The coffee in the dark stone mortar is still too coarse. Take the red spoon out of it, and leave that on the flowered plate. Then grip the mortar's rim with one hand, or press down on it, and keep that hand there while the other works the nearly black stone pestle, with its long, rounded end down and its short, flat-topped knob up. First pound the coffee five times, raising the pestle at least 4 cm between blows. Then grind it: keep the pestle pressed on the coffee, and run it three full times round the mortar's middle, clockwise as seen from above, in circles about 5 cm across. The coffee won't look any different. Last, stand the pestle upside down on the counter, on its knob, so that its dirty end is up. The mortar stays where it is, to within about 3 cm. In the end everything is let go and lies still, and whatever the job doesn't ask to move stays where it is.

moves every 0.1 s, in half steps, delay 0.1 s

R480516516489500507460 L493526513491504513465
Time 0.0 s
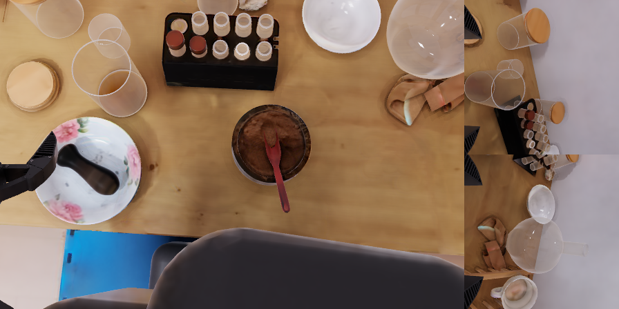C581 R590657278484558580598498521094e578621151 L428657292530557577593501463095e418621164

R459530530479498512460 L487552525482510524465
R442524540479496512460e574574593 L489560529479514526469
R439524534477496514465e557578609 L489562527479514526484e398502585
R438522524477496512481 L495566515478516524500e411488577
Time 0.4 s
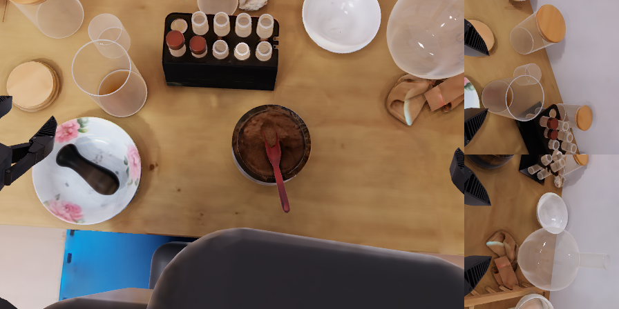C581 R580665282477570567597512520050e587631164 L424669297523572565589512456060e404621174

R440520522477498512490 L498570500476516525500
R431516515477500512500 L500542496496546543500
R436524501469502511500e587494584 L504512500516580557500
R420524488463500516500e608466571 L508516481514590561500
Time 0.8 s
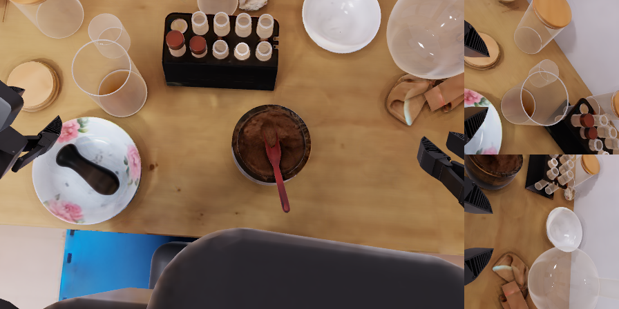C581 R569669285472576559596521518041e596638181 L424675299519579559562537431060e387609187

R413524479457500516500e618446568 L500518480512588563500
R416530464453502515500e607442567 L498514484514588563500
R423536456453502511500e577456563 L497512486516588563500
R429530457463500508500 L497538474497558545500
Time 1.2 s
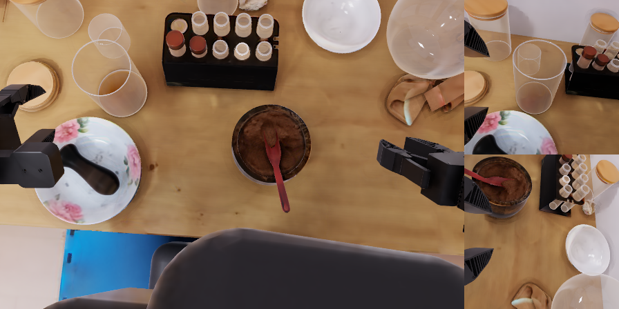C581 R554673281465586538594534509041e611632193 L425676298519579558486561422060e376590196

R432516467471500509500 L498564464479524528500
R432512467471500507500 L506562461474516523500
R434512466471500507500 L511560451472518521500
R438510466475500507500e511496547 L511550453476518519500
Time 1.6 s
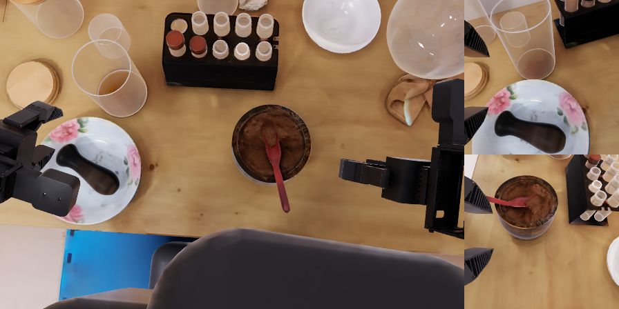C581 R540675274460590519591540500041e615631203 L425688290511591541463542417060e373586208

R449508473478500504500e512492543 L510542457480514516500
R459506476482498502500 L506532463483512512500
R476504486490500501500 L506518477490508505500
R481502488492500503500e512486523 L502516482492506505500
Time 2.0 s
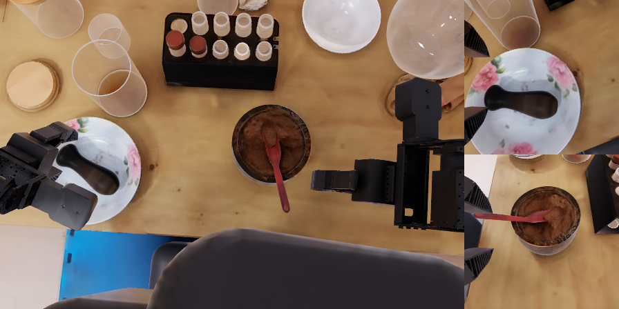C581 R532677269458591508591542494041e615631210 L427694283507595530453529417060e372587217

R481502488490500503500e517482528 L502518480491506507500
R483502488490500501500 L502518480491506507500
R483502490492500501500 L502514482492504505500
R485502491e508490521 L500512484494504503500
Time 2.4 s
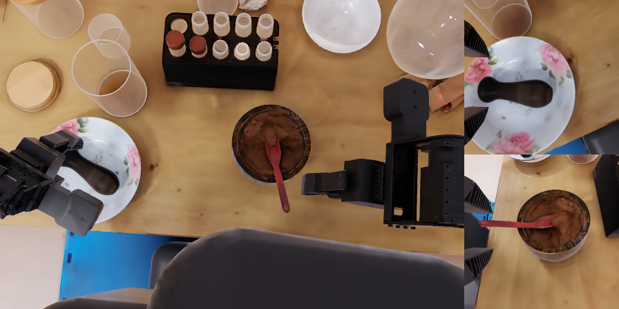C581 R528677267457590503590543491041e617630213 L428697280504597525448523418060e372588220

R487502493496500500500e515482525 L501510488494504503500
R493502495496498498500 L501510488494502503500
R491500493494498501500 L501508490496502502500
R491502495 L501508488494502503500
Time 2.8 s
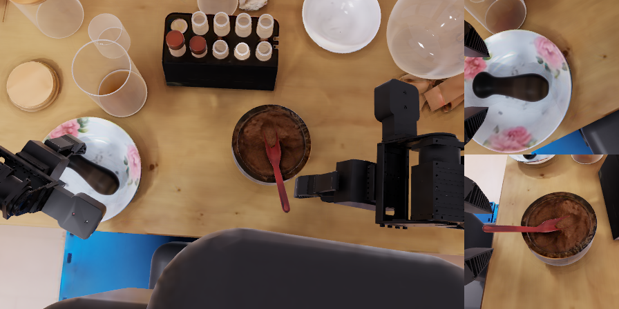C581 R526677266457590500590543490041e618628216 L428698279503598522446520418060e372588223

R491502495496502500500e510488517 L501508490494502503500
R494500497e512484515 L499506494
R500500498 L497504494
L498502496
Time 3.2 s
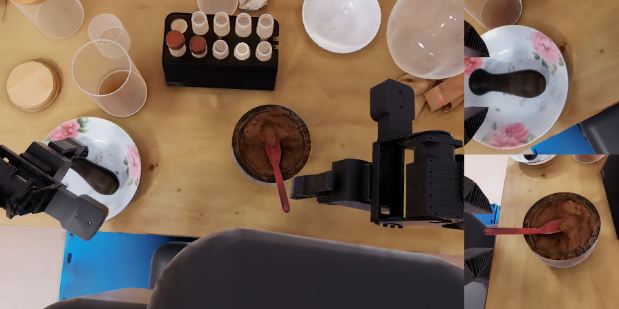C581 R525677266457590499590543488041e619628218 L429699278502598520445518418060e372589224

L498502496
L498502496
L498502496
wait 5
R488528501504500500500 L501530506
R478550500508502499500 L501552510
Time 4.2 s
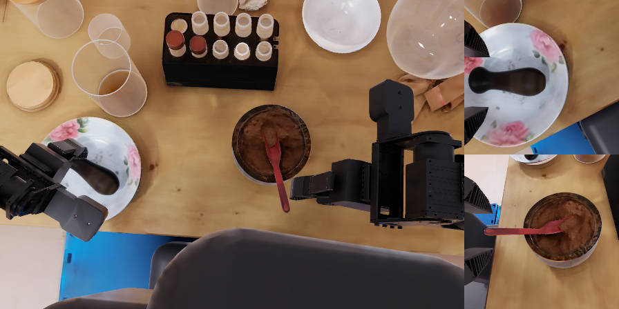C581 R525679266457590501590543489041e618628218 L429701278502598519446518418060e372589226

R475552492 L499554510500502502500
R485528493 L500532504
R490524499502502500500 L500526504
R488528501506502499500 L503528506
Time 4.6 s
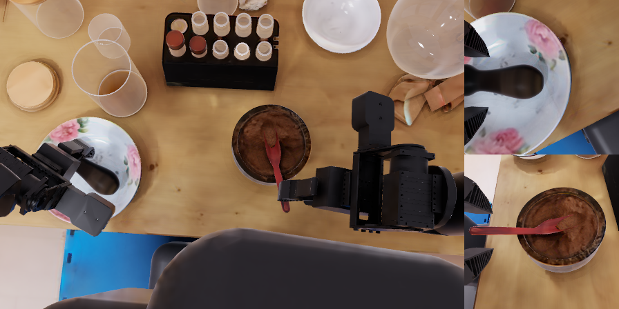C581 R521687266457590504590543489041e615632216 L429710279502598519445517418060e374591236

R485528495e494506499 L501526506
R490522497e496504500 L500522504502500502500
R494516501502502500500 L500518504
R494514501 L502514502
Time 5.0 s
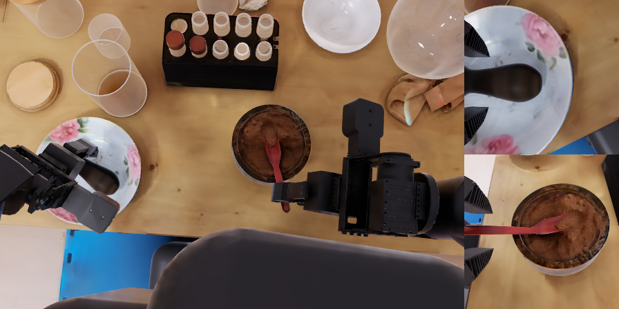C581 R519691266457590506590543489041e613633215 L429714280501598520445517418060e375593241

R494512497 L500510504
R494510499 L500510504
R494510499502500500500 L501510506
R494510499 L501508506
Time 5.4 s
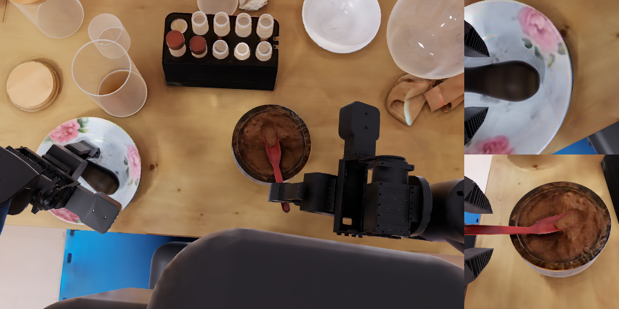C581 R518693266457590507590543489041e613634215 L429717280501598520445517418060e376594243

R496510498 L501508506
R498506500 L503504506
L503500506
L503498508
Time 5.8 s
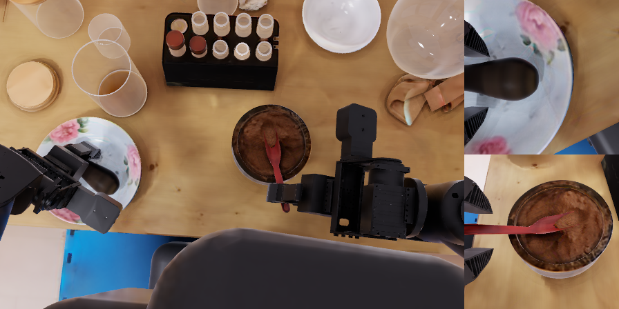C581 R518694266457590507590543489041e612635214 L428718280501598520445517418060e377594245

L503498508
L503498508
L502498504
hold
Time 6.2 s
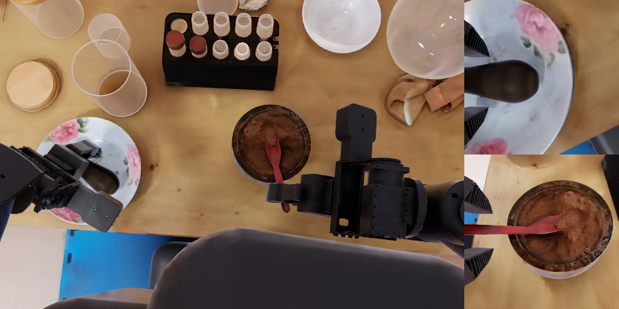C581 R518694266457590507590543489041e612635214 L429718280501598520445517418060e377595245

hold
hold
R498500498502500500460 L502496504500500500460
R498500498502500500460 L502494504500500500460
R496500498500500500470 L502496504500500500460
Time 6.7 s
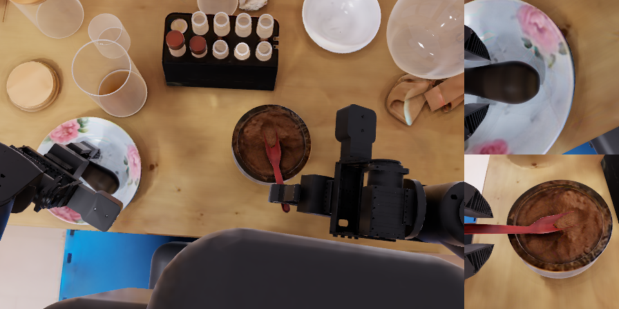C581 R517695265457590507590543490010e612635214 L429717281501598520445517418035e377594245

R498500500500500500490 L502498502500500500466
R500500500500500500491 L502498502500500500466
R502500500500500500490 L502498502500500500466
R502500500500500500490
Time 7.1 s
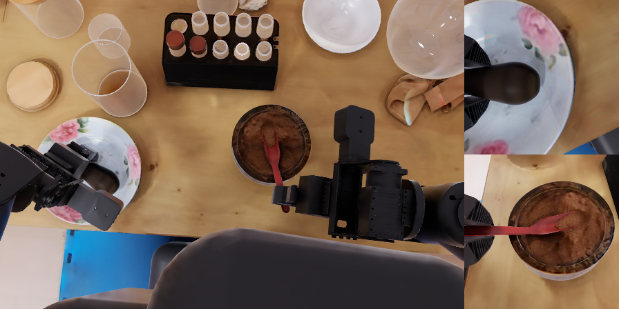C581 R517694265457590507590543490010e611635215 L429717281501598520445517418035e376593241

hold
R490454505498500502490 L502458502502508498490
R479410508495498507490 L500420502503514494490
R452422523497496510490 L496422502505514491490
R439460530499496510490 L493438507507516493490
R430478525495496511490 L493442509507518493490
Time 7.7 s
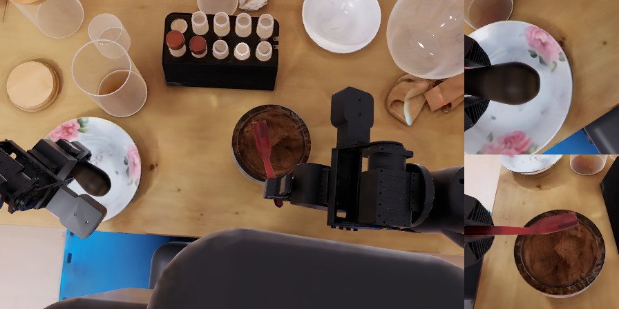C581 R509681268452588503587548490010e608637221 L428703281508597522436521426035e372589226

R455488517497498506490 L495460509506510495490
R453496517497498506490e478504544 L489462511508510495490
R442502520495496507490e469506553 L489454507508516495490
R430502523495494509490 L481448510508518495490
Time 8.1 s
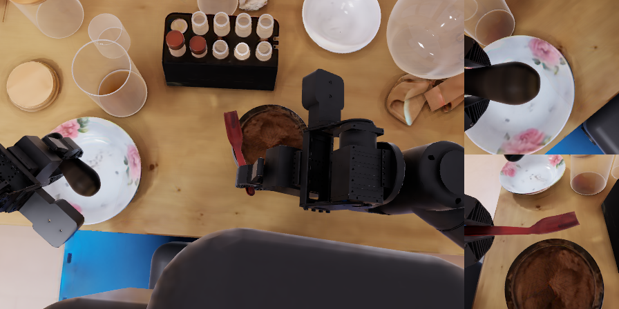C581 R498680272448585499585552490010e600641229 L427694281514596524430527434035e372587213

R451502515497496506490 L483464512506512497490
R451506509497498506490 L479464512508510495490
R437510510495496509490 L479456510507516493490
R427512509495494509490e454506541 L471450513510516495490
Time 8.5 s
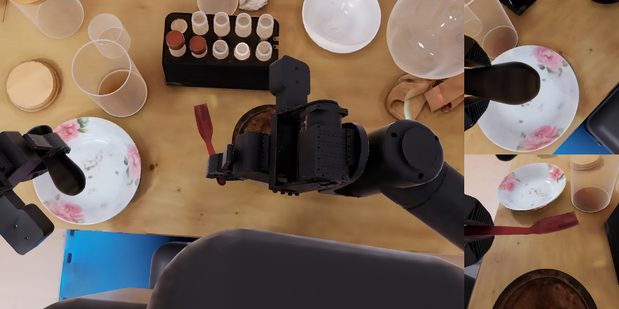C581 R486681275443582495582556490010e592644236 L425686282521594526424533444035e373586205

R453510509496498504490e473498533 L479464514508510497490
R454512501496498504490 L479466510506510497490
R439518498495496509490 L477458510508516495490
R427520495495494509490 L469450515510516495490
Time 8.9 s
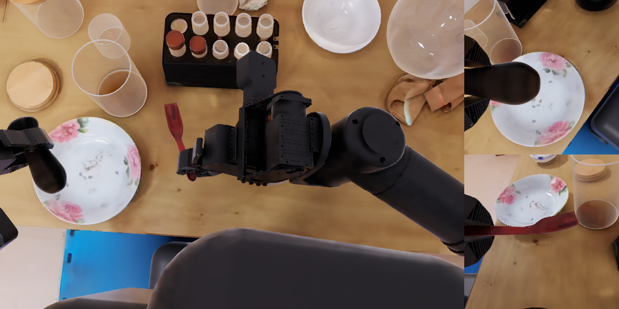C581 R474684275439578491579561490010e585645241 L421678284527592528419538455035e374584200

R454516499496498504490 L477466512508510497490
R453518493497498506490 L477466512508510497490
R443524490495496509490 L475458511510514495490
R432528483493494509490 L466452518512514495490
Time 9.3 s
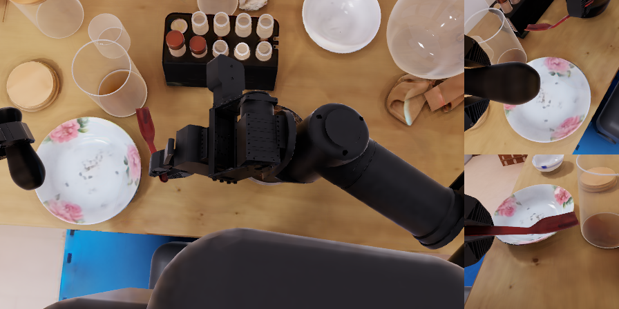C581 R463687274435575487576564490010e576646243 L417670286533589531416543466035e375584198

R455520493496496504490 L475466513508510497490
R459524490496498502490 L477466512508510497490
R449532489497498506490e468494519 L477458510510514495490
R442536480495496507490e464492522 L469452515512514495490
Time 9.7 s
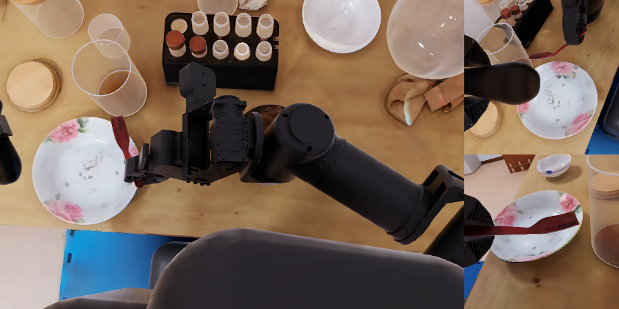C581 R452692272431571483572568489010e568647245 L413662287539586532415547477035e375584198

R463530490 L477464512510510495490
R477530490 L481470512508506497490
R487534491 L485472510508508497490
R491534487 L485474510508508497490
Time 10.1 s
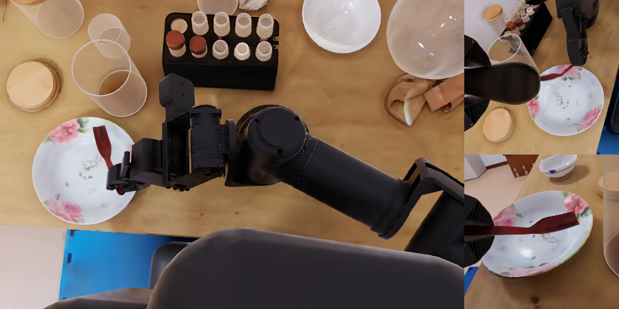C581 R446699270431570482572568489010e564646248 L409656289543584534414550486035e375584198

R489526487e497494510 L489478507506506497490
R491520489e499492514 L491482507
R495518494 L493484507504502498490
R498516496 L494486505
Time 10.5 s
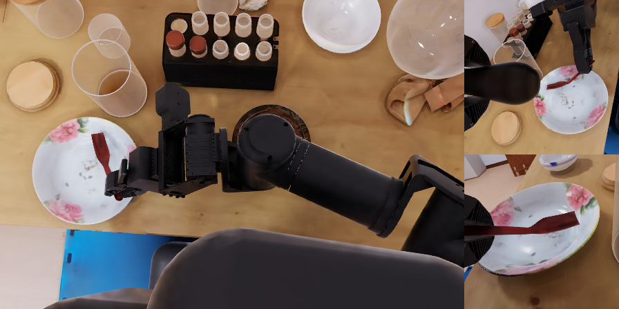C581 R445703268431570481572568489010e563645248 L407652290545582535415551491035e374585199

R496512496 L494490505502502498490
R496508496 L496490504
R495508494e501494512 L496490504504502498490
R495508494e501492514 L496490504
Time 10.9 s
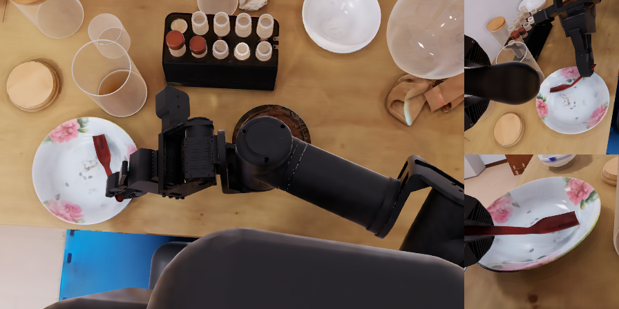C581 R444705267431570481572568489010e562645249 L407650290547581535415552493035e374585200

R498510496 L494492503
R500508498 L496494502e498488502
L500496502e498488502
hold
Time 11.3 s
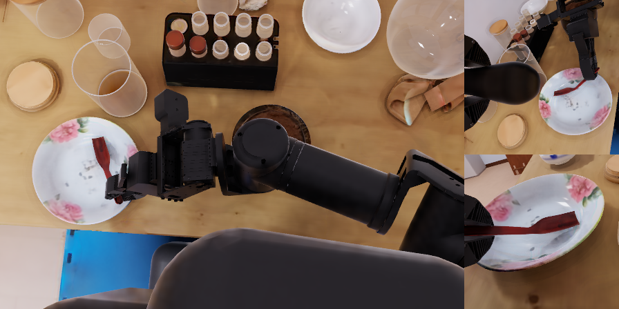C581 R444707267431570481572568489010e562644250 L406650291547581536415552494035e374584200

hold
hold
hold
R500498500500500502540 L513472509510512497490
R502496502500500502540 L524444518518524494490
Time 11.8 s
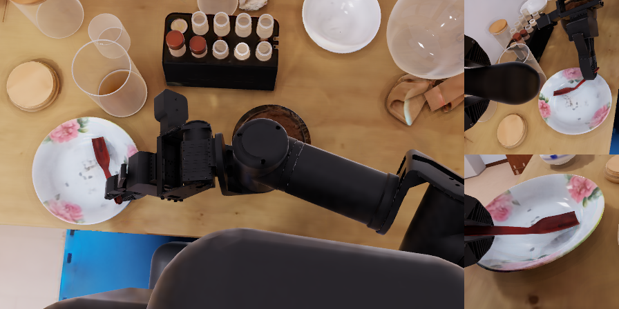C581 R443706267431570482572569489015e562644250 L407648290549580535415553497035e374584200

R504498502500500500540 L518454518516518496490
R513480505500500500540 L535484510516514496490
R521464508500500500540 L561504504518518494490
R519468510500500500537e527490513 L558506500514518495490e503504490
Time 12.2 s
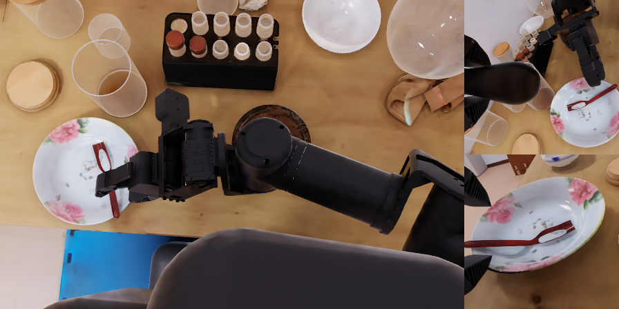C581 R446703267431570481573568489071e565644250 L414643293557573538418555516035e374586200

R525458511507500507524e545490507 L552510499514514497490e503502488
R539448510513500511511 L552516499514514499490
R546442513515502513500 L564518496516518494490
R525460508509500509500 L540510498510512497490
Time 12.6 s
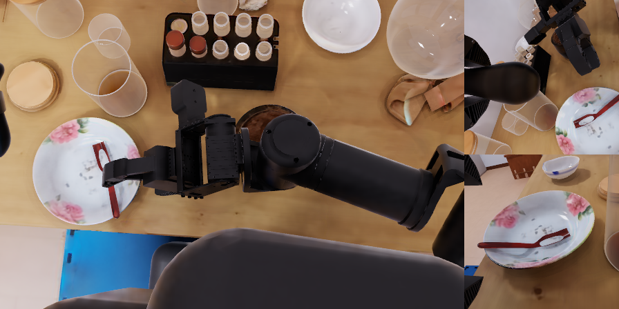C581 R453694269427567486568573494095e575643250 L425645294563567539422555531035e375588198

R533470509511500511500 L540512496510510497490
R550466513518502514500 L550516501516512496490
R564464518520502514500 L564518496516516494490
R537472508511500511500 L542512496510510495490
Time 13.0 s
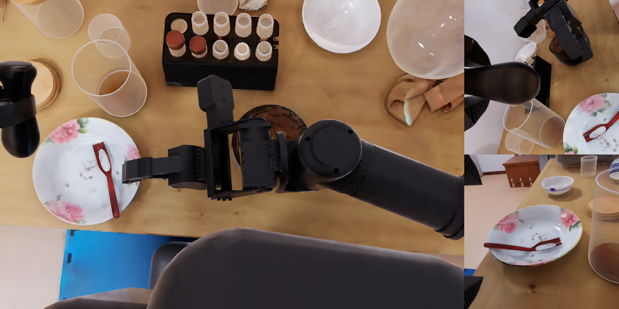C581 R461687272421561494561579502095e587641247 L434648294567562540426553542035e376591196

R539476510513502509500 L540512496510508497490
R553472511517502512500 L550516499516512496490
R568470515520502514500 L566516495518516494490
R543478510513502509500 L542510496510510497490
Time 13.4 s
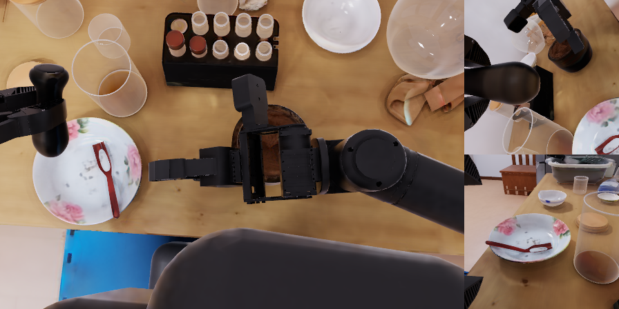C581 R472682274416555501555583511095e598637242 L443651294572557541431549553035e377593196

R543480510513502507500e539488468 L542510496512508497490
R553472511517502512500e550482457 L550514501518510496490
R568472519519504512500 L566516493517514492490
R543482510513502507500 L544510494510510495490
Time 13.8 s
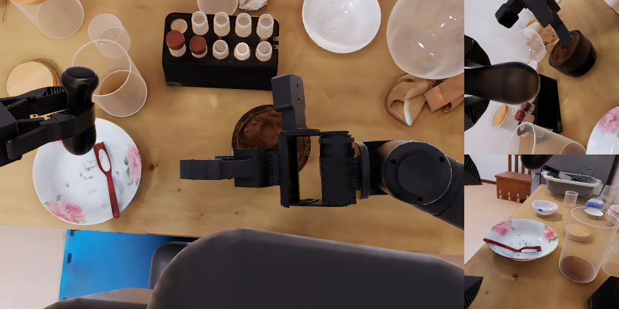C581 R482678277413548508549585520095e607633236 L452653294576550542436544563035e377595196

R515494505536484498500 L548512495512510497490
R500496498564466494500 L562516500522512496490
R500496498560468494500 L566516493519512494490
R500496496560466494500 L564518494518512494490
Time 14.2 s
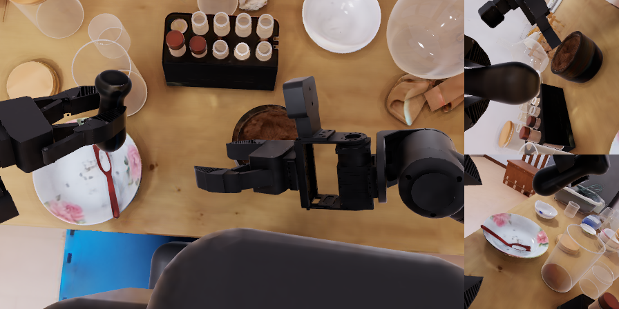C581 R484677278412547511544570556095e611630235 L462656294580544542442538572035e376597200

R502500496569460491500 L570518497522514496490
R502498496559468492500e504496498 L560518496518510496490
R528494501534488501500e523490468 L554518495518508494490
R557492508521500510500 L556518498519510494490
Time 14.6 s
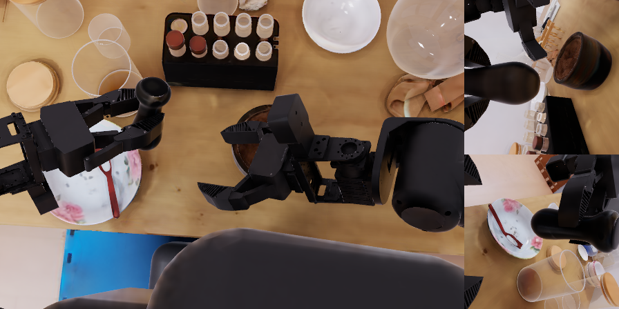C581 R485676278412546512531539587095e614627234 L475659294584535542448527581035e375599210

R574498517521504510500 L560520496520510496490e491496591
R547502507511504505500 L538512496512506499490e494496561
R547510507511504505500 L536512494512506499490
R558512514519504510500 L548512499520506496490
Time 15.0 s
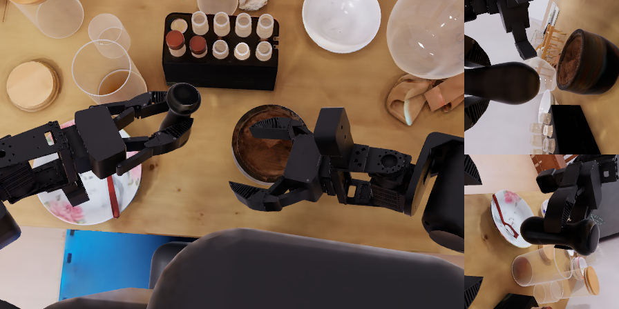C581 R496675280409537519531530590095e621622226 L484663293587529540453519586035e375603219

R576528516519508508500 L560510500521508494490
R547520507511504505500 L541504504514504495490
R547520507510504503500 L541504504512502495490
R558516514519506508500 L552510499518504496490
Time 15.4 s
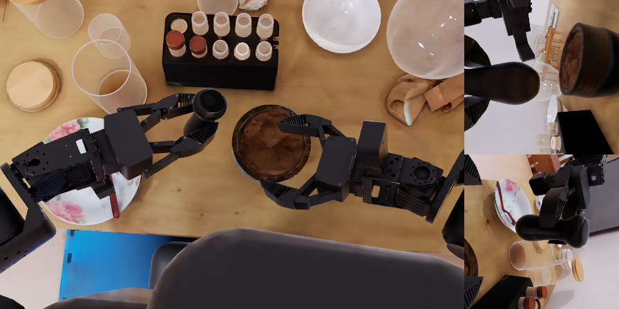C581 R507677283408529526532520592095e623620220 L493665294589522540457509590035e381617215

R574532515519508506500e500506464 L562512496519506494490
R549524507510506503500e497508474 L540504500512504497490
R544526514513508505500 L544504500506502497490
R550528521521508508500 L560508498506502497490
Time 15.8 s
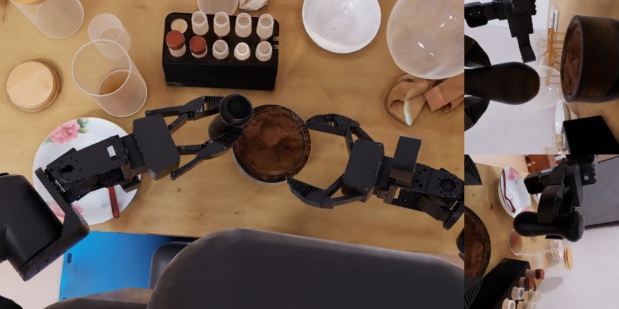C581 R518681286408521533536511593095e623622216 L502668293590517539460501592035e388628214

R558542520519508504500 L568508495506502497490
R540530514510506501500 L544504498
R513530509506504501500 L536500498
R495532507 L536504496
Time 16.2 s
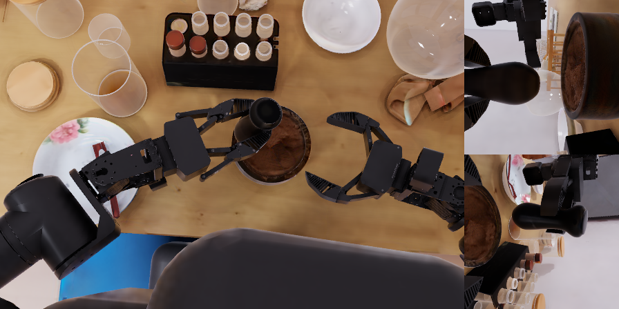C581 R526688289409515539539502592095e619627215 L512670293591516539461499592035e395635214

R490534505502502502500 L536500494
R495526507 L530500497
R494522505502500500500 L524500498
R496518502e481520494 L520500498
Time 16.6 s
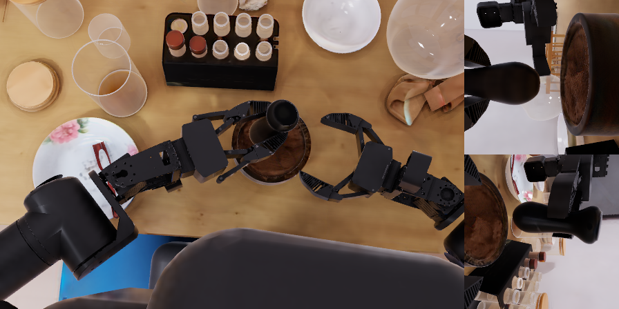C581 R524694289409514540540502592095e614633215 L518670292591516539461500592035e398638215

R496514502502502500500e483516494 L516498498e501502514
R500512504 L514498499e498500516
R498510504 L512498497
R496510502502500502500 L512498497
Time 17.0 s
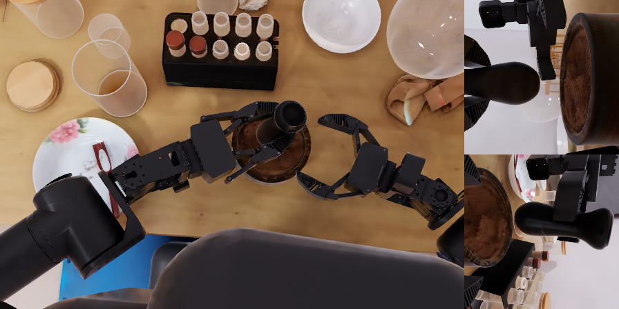C581 R523696290410513541541501591095e611635215 L520671292591516539461500592035e399639217

R496508502 L514496499
R500514500 L512498499
R504514500 L508496499
R504514500 L504496500e497498508
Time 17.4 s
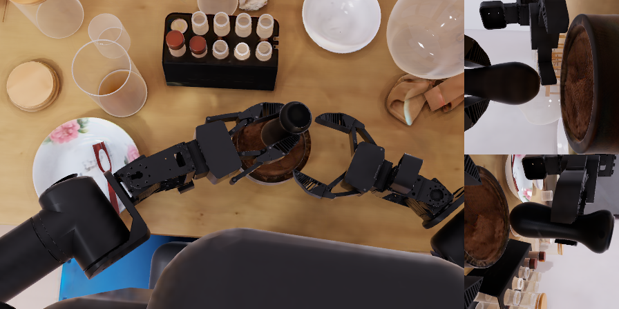C581 R522695290409510541541500591095e610637215 L522671292591516539461500592035e400640217

R504514498 L504496500e495498509
R506514497 L502496498
R506514497 L502496498
R506514497
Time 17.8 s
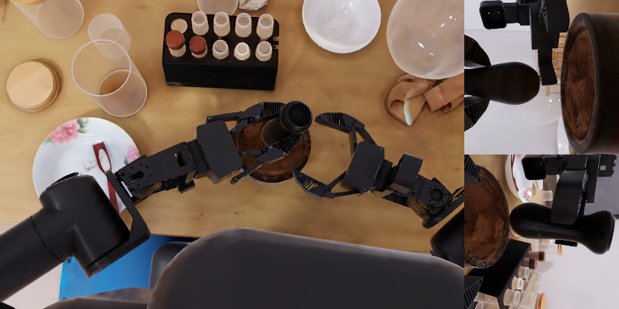C581 R522695291409510541541500591095e609637216 L522671292591516539461500592035e400640218

R506514497
R506514497
R506514497
R506514497
R506514497
R506514497
R506514497
R506514497 L500528500
R506514497 L500558498
R506514497 L497582494
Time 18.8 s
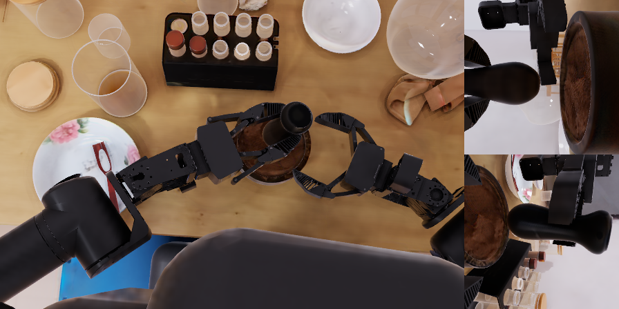C581 R522695291409510541541500591095e609637216 L522676292591515539461499592035e401640218

R506514497 L498560496
R506514497 L498530498
R506514497 L500508500e494496517
R506514497 L502458500e472480523
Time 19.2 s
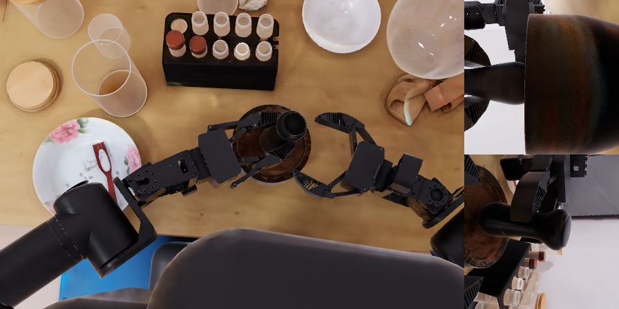C581 R522695291409510541541500591095e609637216 L522682291591515539460499592035e402641218

R506514497 L502412502
R506514497 L506402501
R506514497 L502430502
R506514497 L500502500
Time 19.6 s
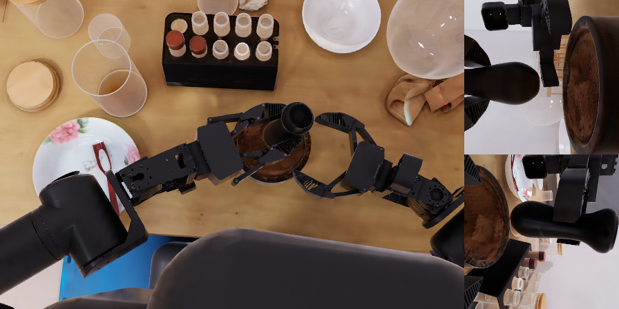C581 R522695291409510541541500591095e609637216 L522668291591516539461500592035e398638220

R506514497 L500546502
R506514497 L498560500
R506514497 L498560498
R506514497 L498566496
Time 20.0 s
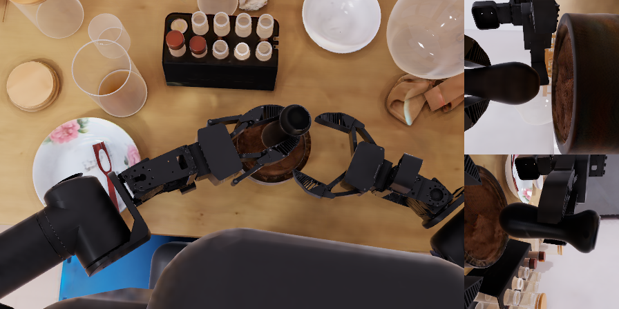C581 R522695291409510541541500591095e609637216 L522676292591514539461499592035e400640220

R506514497 L496558496
R506514497 L498526498e499500512
R506514497 L500506498e493496515
R506514497 L500458500
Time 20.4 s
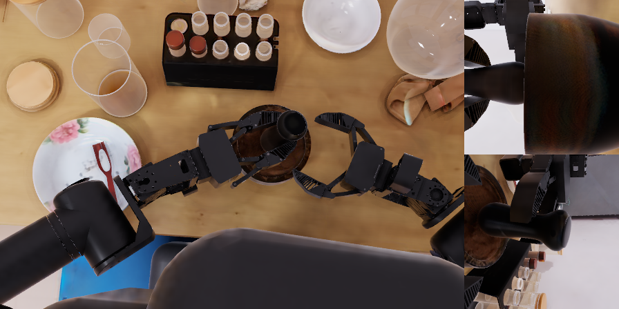C581 R522695291409510541541500591095e609637216 L522682291591515539461499592035e401640221

R506514497 L502412500
R506514497 L506402503
R506514497 L504430502
R506514497 L498500502
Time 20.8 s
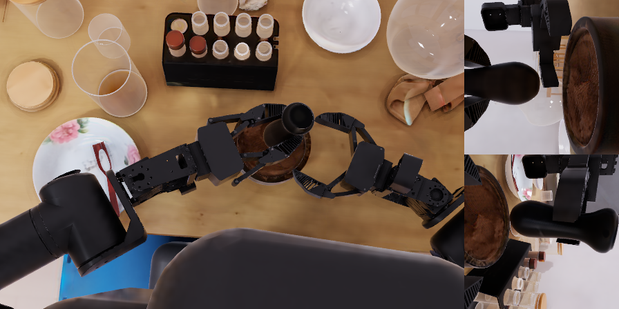C581 R522695291409510541541500591095e609637216 L522668291591516539461500592035e397637222

R506514497 L498546502
R506514497 L498560500
R506514497 L498562496
R506514497 L498566496
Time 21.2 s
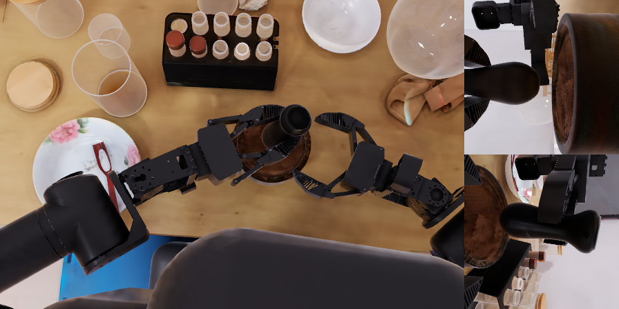C581 R522695291409510541541500591095e609637216 L522676292591514539461499592035e399639222

R506514497 L495560494
R506514497 L498528496
R506514497 L500506498
R506514497 L502458498e476480517
